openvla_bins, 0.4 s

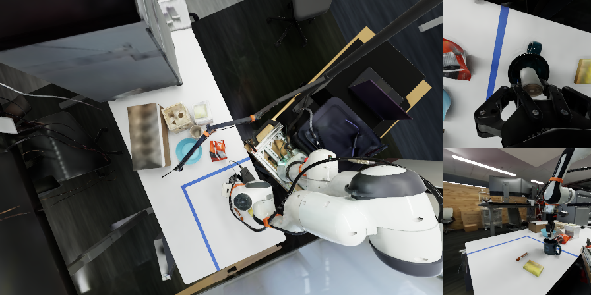R 93 222 938, 2 3 100, 60 80 -3, 43. Camera 1081, 0 -4 -100

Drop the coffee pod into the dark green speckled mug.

128 129 137 128 128 128 6
